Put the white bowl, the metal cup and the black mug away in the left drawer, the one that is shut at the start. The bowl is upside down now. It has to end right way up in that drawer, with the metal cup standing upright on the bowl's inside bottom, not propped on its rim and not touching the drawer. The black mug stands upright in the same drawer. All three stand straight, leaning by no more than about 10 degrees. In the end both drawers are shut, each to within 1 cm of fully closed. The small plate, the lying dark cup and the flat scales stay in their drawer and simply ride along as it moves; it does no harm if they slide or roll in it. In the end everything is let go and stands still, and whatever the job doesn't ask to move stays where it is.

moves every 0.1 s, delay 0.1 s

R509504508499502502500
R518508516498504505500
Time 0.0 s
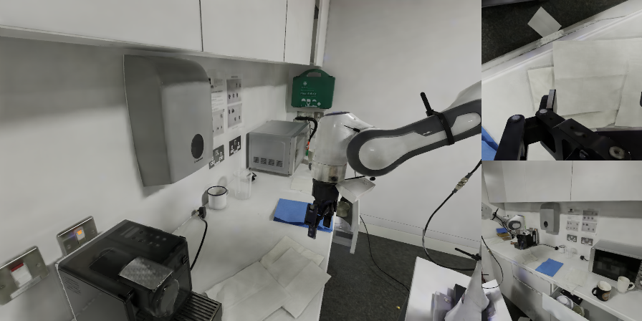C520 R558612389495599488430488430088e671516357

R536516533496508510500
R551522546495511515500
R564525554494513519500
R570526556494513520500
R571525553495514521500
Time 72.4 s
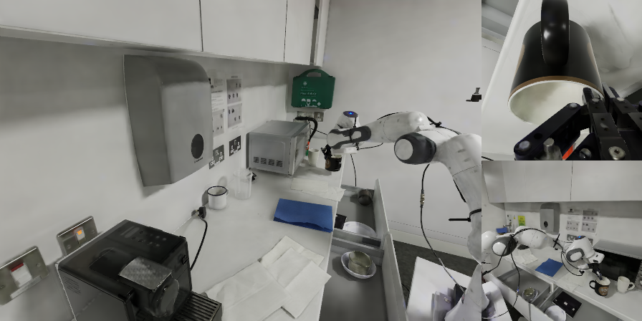C520 R628625582493586550401500487008e656558434

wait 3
R497500500e499500500
R487500495e495498498
R471498487498500501493e490493494
R452497475497500501493e483487489
R434496461495501501493e477480482
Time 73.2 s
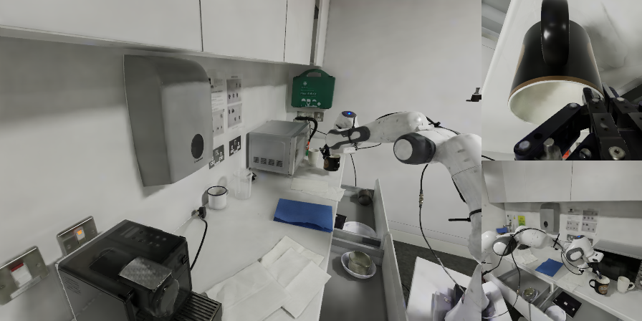C520 R624624581493586551401500486008e654558433

R421495446493501501493e473472474
R412494429491502501493e471465467
R408494414489503500493e470460459
R408493399489504499493e471455451
R410493385489504498493e474452444
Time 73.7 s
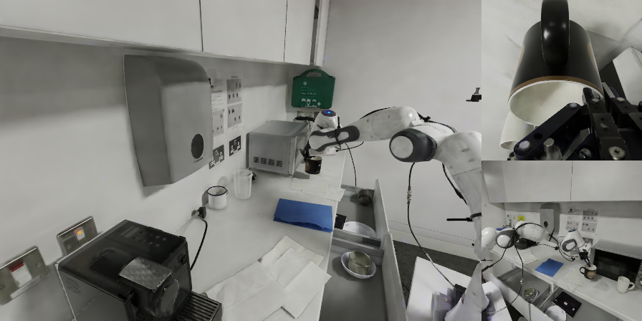C520 R589622563490588546401497485008e644551425

R444496410491504498493e485462456
R449496401491504497493e490461452
R454497390491505497493e494460447
R448497368491506496493e496457438
R463497393493505496493e499466449
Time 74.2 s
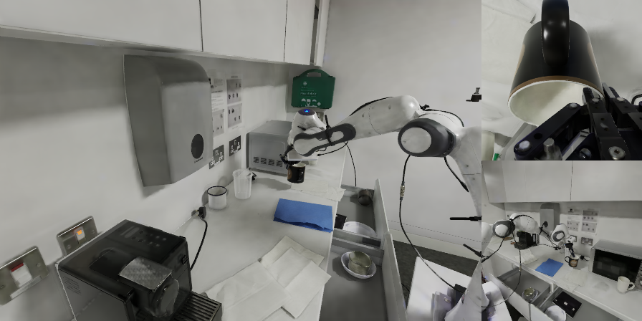C520 R559619528491592539401496488008e635540409

R467496381494505495493e505465445
R477496373495506495493e513464442
R483498356496507495493e520463436
R493498387496505495493e519471450
R501498380497505495493e527471450
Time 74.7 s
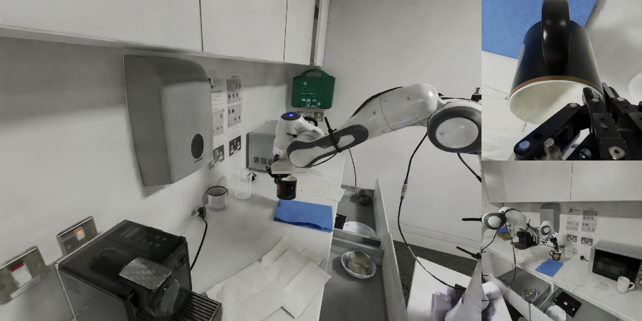C520 R540618483496594535400498493008e635529390

R513499379499506495493e535473452
R521501367500507495493e543473450
R522501397500505496493e537479462
R530500395501504496493e544480465
R539501400503505497493e549482471
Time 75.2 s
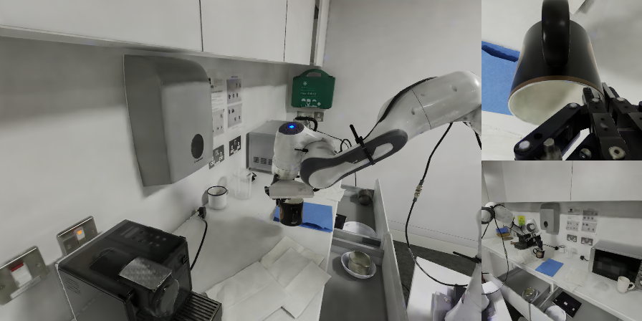C520 R538619439500594535400501498008e643521373

R548504394504505497493e556484474
R555505391505504498493e561486478
R561506396505504499493e564488485
R565506410506503500493e564492494
R566506426506503501493e561495501
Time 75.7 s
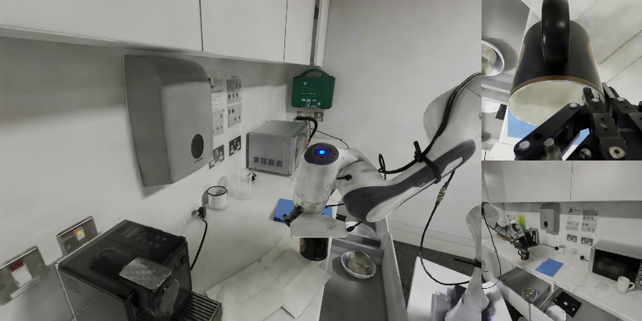C520 R550622400503592539400502502008e658517365

R564506439506503501493e557498508
R560505451506502502493e551500512
R554504461505502502493e545502515
R548503470505501502493e540503516
R541501478504501502493e533503515
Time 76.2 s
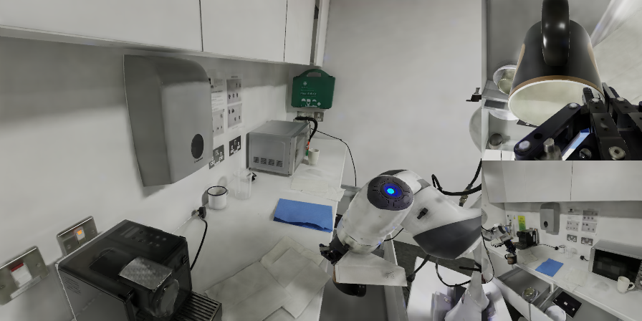C520 R569627377501589545400499504008e674515367

R532499485504501501493e527503514
R523497492503501501493e520503511
R515494498e514502508
R510493502
R507492504
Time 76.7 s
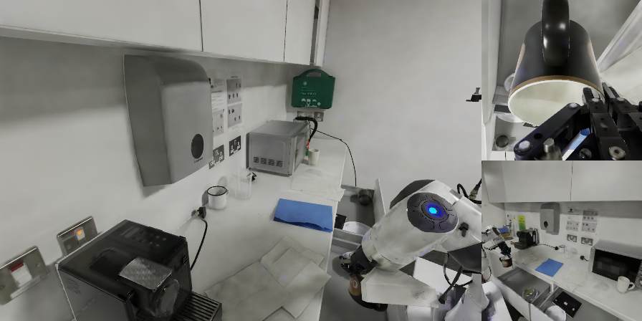C520 R578629371499588547400496504008e680516370

R506492504
R505492503
R505493502
R504493502
R503495501
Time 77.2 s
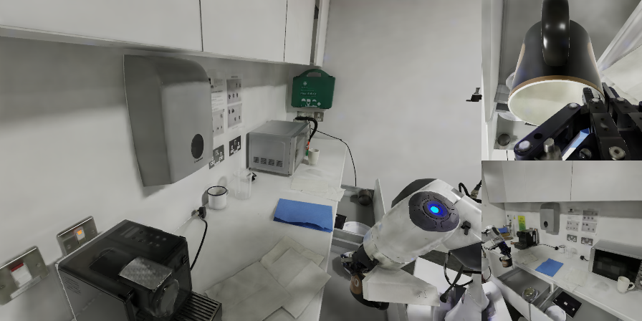C520 R579629372499588548400497505008e682516371

R501496501
hold
hold
hold
hold
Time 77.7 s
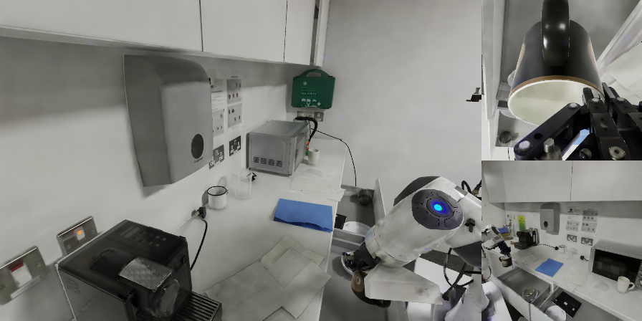C520 R580627372500587549400497505008e682516371

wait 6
R499510500
R499518500
R499537500
R498554498
R499567498
R500573498
R500574499
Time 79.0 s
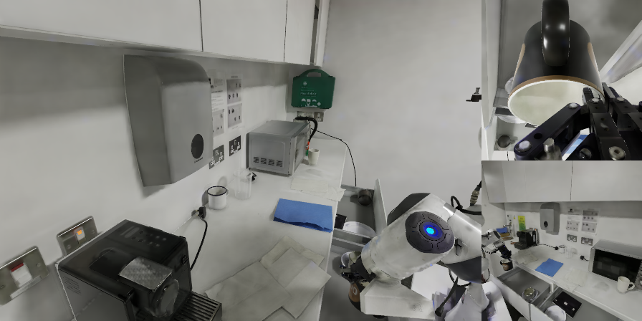C520 R579640373500587550400497505008e674516368

R500573499
R500573500499501500493
R500573500
R500566500
R499558500
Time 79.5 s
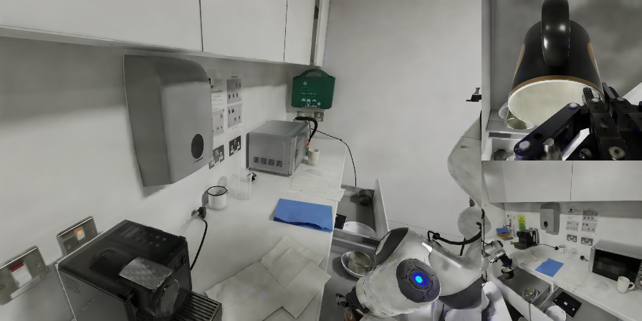C520 R580664373500586551400497504008e654517360

R497545500
R497535500497501500493
R497528499497501500493
R498525499496501501493
R499519498496501501493
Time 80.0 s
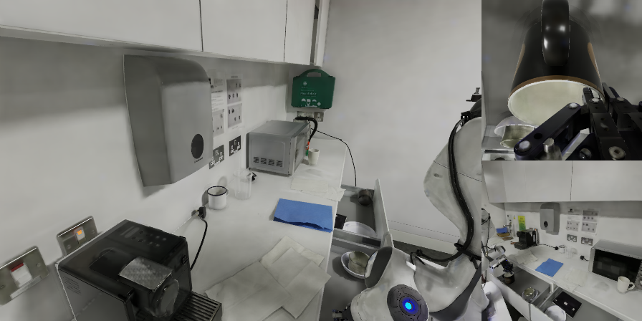C520 R579677373501585552400498504008e639522355

R501514498496501501493
R502510498496501500540
R502507498496501501540
R502506498496501501540
R504506498496501500530
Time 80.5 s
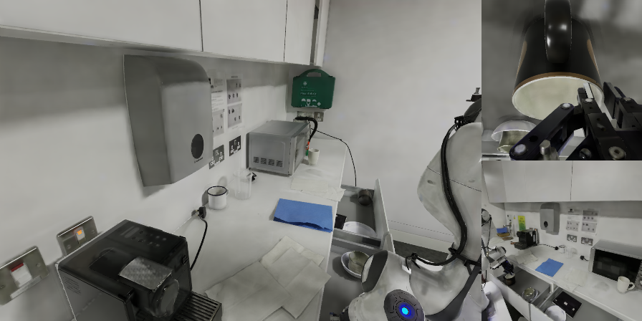C520 R578680373500585552400498504023e635524354

R505506498496501500520
R506506498497500500511
R506505497
R505503497
R503501497
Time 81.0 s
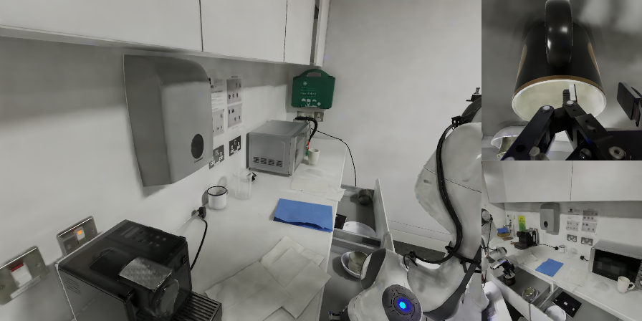C520 R579681373500587549400497505048e635524355

hold
hold
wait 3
R501489501
R502479501
R502469501
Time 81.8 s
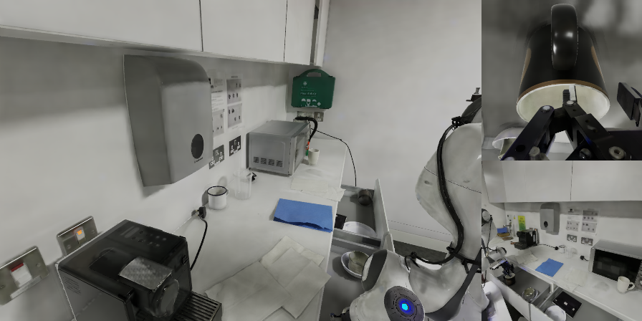C520 R579681372500587549400497505048e636524355

R505460501
R505452502500499498500
R505447502499497497500
R508453503496487494500
R511462505492478492500
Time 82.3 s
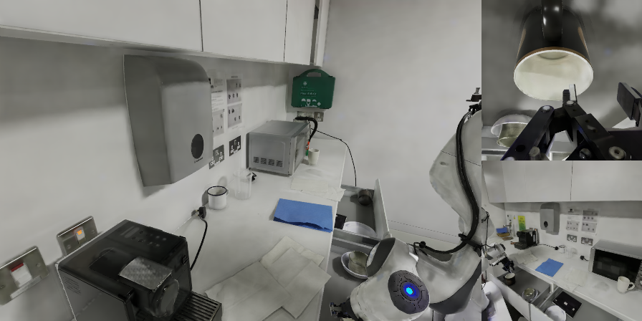C520 R577670372497587549400496502048e646520359

R515472506489470490500
R516478506487466489500
R515482504485464489500
R514483503484463489500
R512483502483462490500
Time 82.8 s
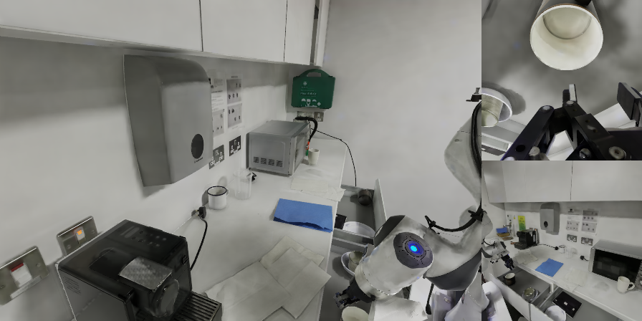C520 R579661375492593537406506466048e662516366

R511483501483462490500
R510483499483461490500
R510484496483461491500
R510485494483460491500e535509542
R511485494483460490500e531511544
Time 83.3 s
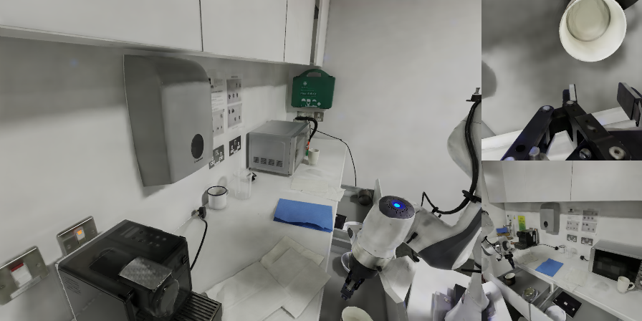C520 R581656379491598516433506426048e674516375

R511489492487471491500
R507491491491482494500
R504493490494491496500
R502496491496495496500
R503497492497497496500
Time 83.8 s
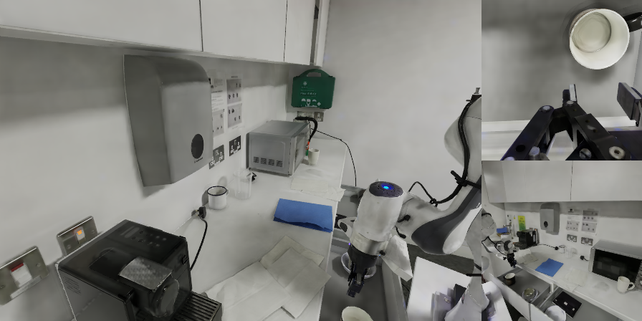C520 R583653379494600504456501410048e681518383

R503498494497498496500
R501497496498499497500
R499497499
R499498500
hold
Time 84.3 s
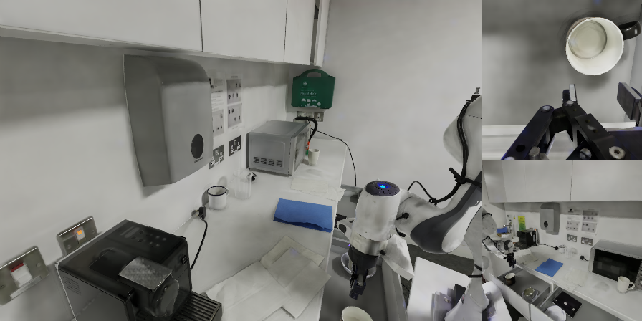C520 R584653377497600502458500409048e681519385

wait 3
R500500502e501500499
R501500507e502500498
R502500515e503499495
R504499525e505498492
R507499536e506498488
R510499546e506497483
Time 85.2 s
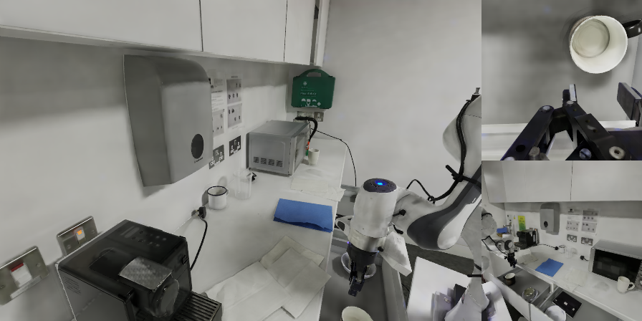C520 R584653381497600501458500409048e681519384

R513500552e505496480
R517501558e502495476
R522502563503500500500e499495474
R527503566504499499500e495494473
R532504569504499499500e491494473
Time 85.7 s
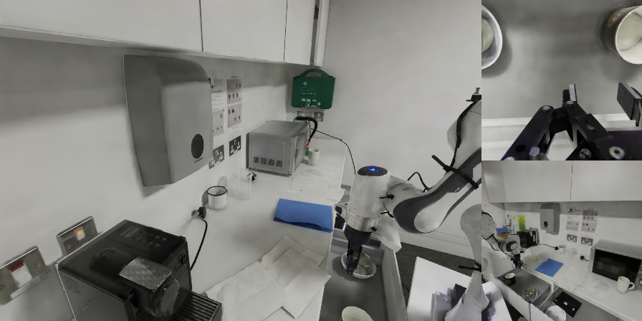C520 R590651400497600500457499409048e686518379

R537506569503499499500e487494474
R543507570e484494475
R549508569e481495478
R554509567e479495481
R559510563e477496484
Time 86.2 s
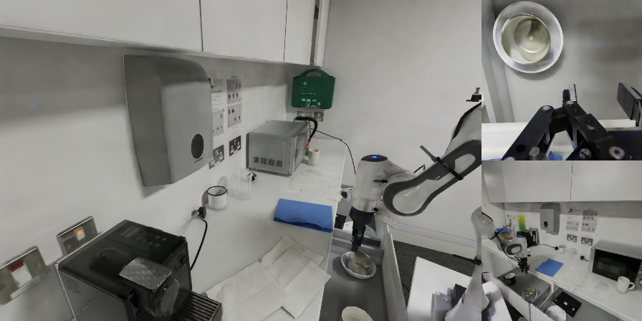C520 R606651424498600500458499409048e685517370

R563511558e475496488
R567512553e474496492
R569513547e475497497
R570513541502500499500e476497501
R570514535e477498504
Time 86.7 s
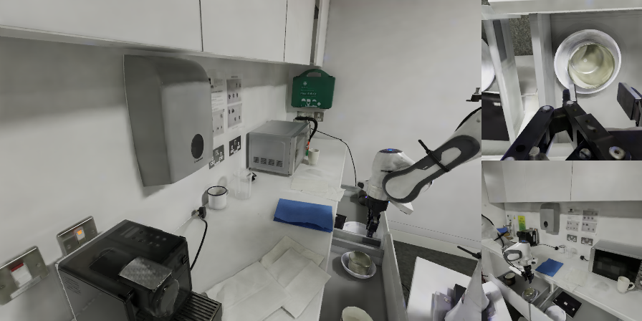C520 R630652443498600500458499409048e681516364

R569513530e479498507
R566514525e480499510
R563514520502500500500e483499512
R558514516e485499513
R552513512e487500514
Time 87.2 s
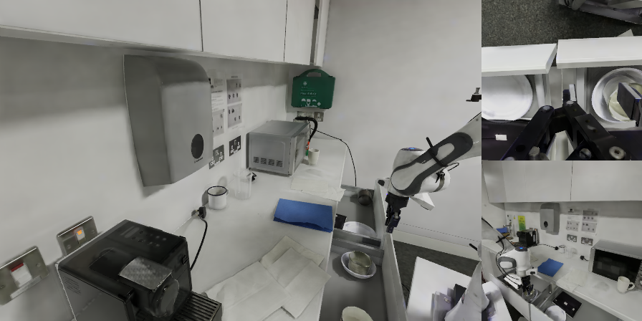C520 R655655452497600500458499409048e677515363

R546512510e489500514
R538512507e491500514
R529511506e493500513
R520510505e494500512
R512509505e495500511
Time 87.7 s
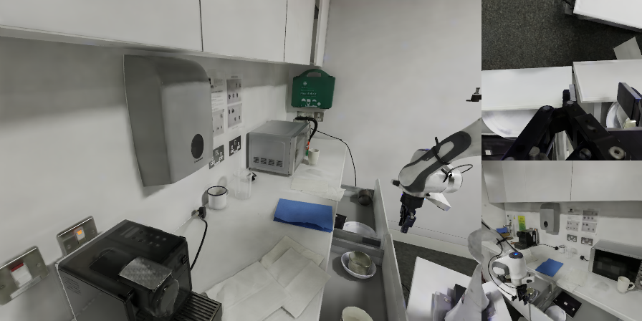C520 R670656454496600500458498409048e675515365

R507508505
R504507505
R504507505
R504507505
R504507504
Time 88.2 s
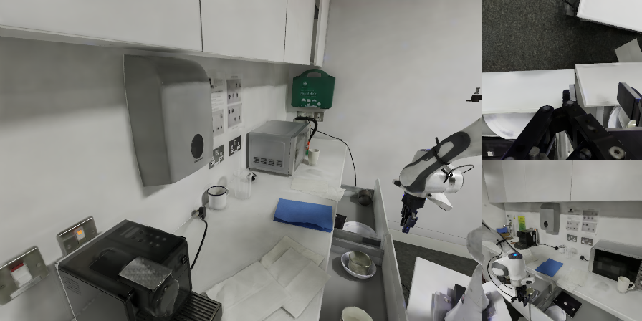C520 R671657454497600501458499409048e674515365

R503506502
R502504500
hold
hold
R499498499
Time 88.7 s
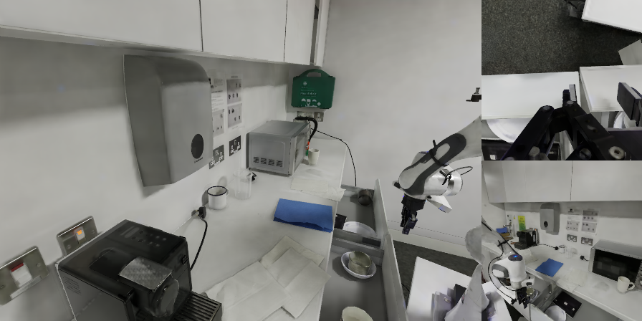C520 R672659455498600501458500409048e673515368

R499498499
R499498499
R499498499
R499498499
R499498499
R499498499
R499498499
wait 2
R499500498
R500501498
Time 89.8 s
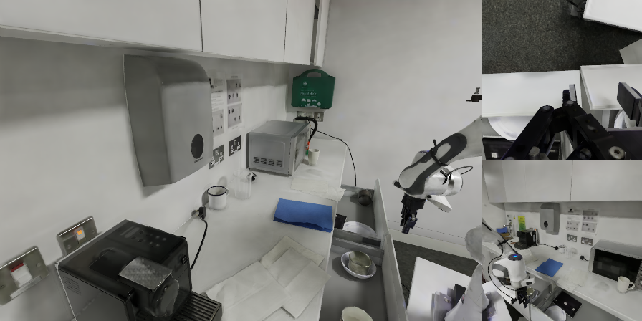C520 R672658456498600502458501409048e673515367

R500501498
hold
hold
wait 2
R498514501501500503500
R497528501502500506500
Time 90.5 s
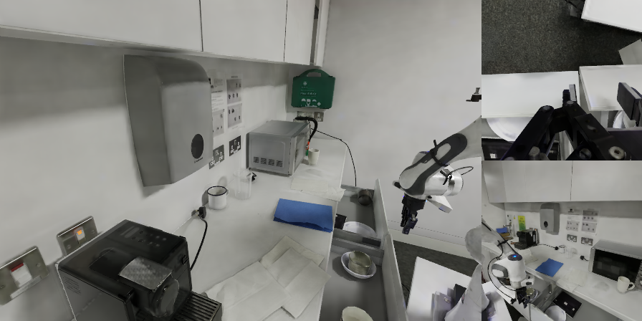C520 R672659455497600502458500409048e673516368

R497541503503499507500
R499552504503499507500
R496545508503499505500
R493536511502499503500
R487523517502499501500
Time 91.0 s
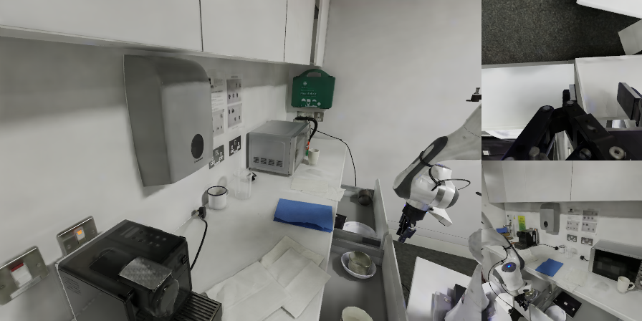C520 R669669454485599506457499410048e671517378

R482513522502499501500
R475507525503499503500
R471505525504499504500
R463505528505498507500
R452505533506498510500
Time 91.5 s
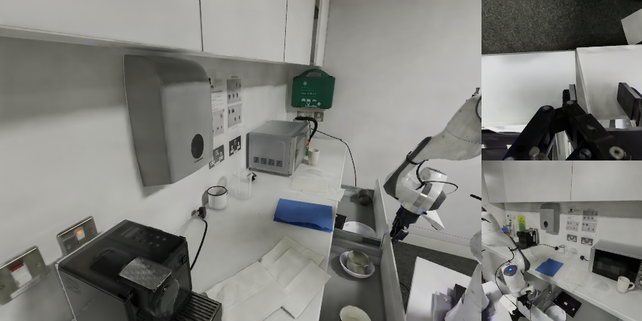C520 R663673457479597509457499410049e667519385

R442504537506497512500
R434503541506496514500
R428503543506496516500
R425502545506496517500
R424502545506496518500
